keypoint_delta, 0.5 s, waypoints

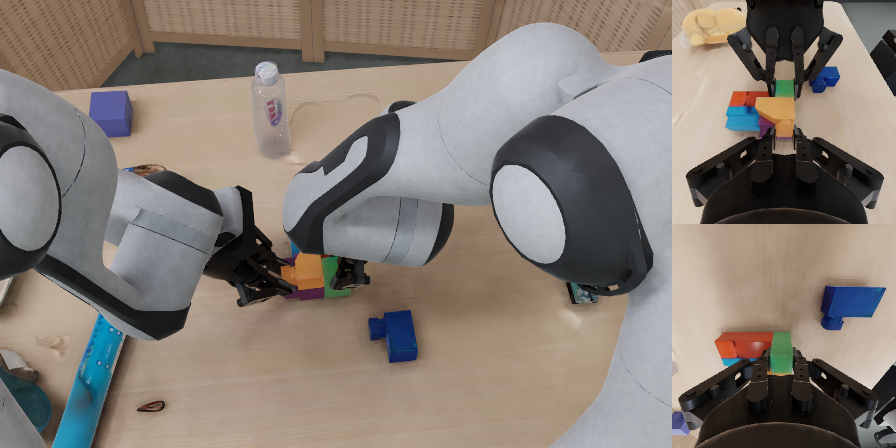R 3 1025 581, -27 96 -3, 13 0 -99, 29. L -77 1029 570, 64 76 8, 13 0 -99, 23. Camera 1078, 0 84 54, 100 0 0

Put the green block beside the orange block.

R502498500504500470496500528 L469492496496501522502501476
